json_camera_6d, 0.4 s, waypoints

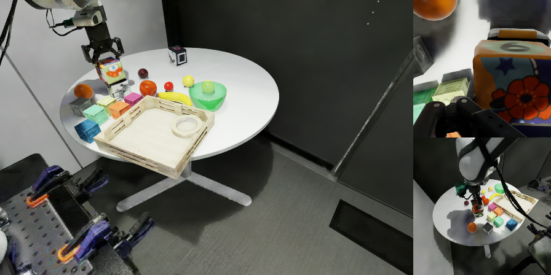R -390 -280 830, 1 75 66, 69 -48 54, 81. Camera 490, -1 -73 -68
{"arm": {"position": [-0.390, -0.280, 0.830], "rotation": [-0.721, -0.451, 0.526, 0.693, -0.483, 0.536], "gripper": 0.081}}

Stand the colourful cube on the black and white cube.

{"arm": {"position": [-0.390, -0.283, 0.836], "rotation": [-0.721, -0.463, 0.516, 0.693, -0.497, 0.523], "gripper": 0.045}}
